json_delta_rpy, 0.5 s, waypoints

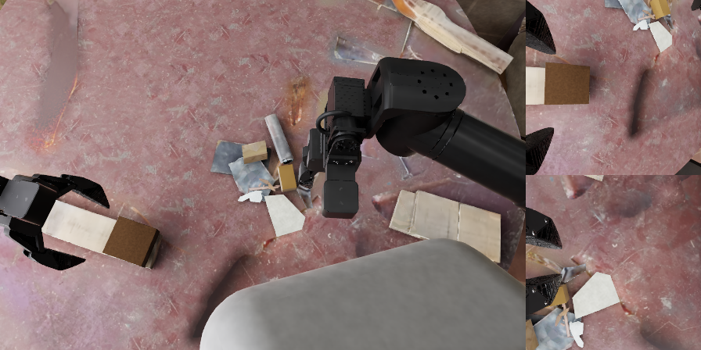R 366 -63 85, -11 2 -99, 8 100 1, 32. L 271 329 124, -17 -49 -86, -95 33 0, 89. Camera 139 49 854, 31 0 -95, -1 -100 0

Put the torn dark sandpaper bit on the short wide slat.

{"right": {"position": {"x": -1.1, "y": 18.6, "z": -51.6}, "rotation": {"roll": -1.0, "pitch": -6.5, "yaw": 21.0}, "grip": 0.34}, "left": {"rotation": {"roll": 0.1, "pitch": 0.0, "yaw": 0.0}}}
